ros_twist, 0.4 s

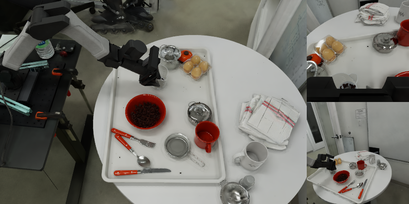R 558 96 81, 82 4 -57, -2 -99 -10, 36. Camera 599 -579 1030, -5 52 -85, 100 9 0

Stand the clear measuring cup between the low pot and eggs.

twist: {linear: {x: -0.003, y: -0.001, z: -0.003}, angular: {x: 0.00, y: 0.01, z: 0.00}}
gripper: {position: 0.036}
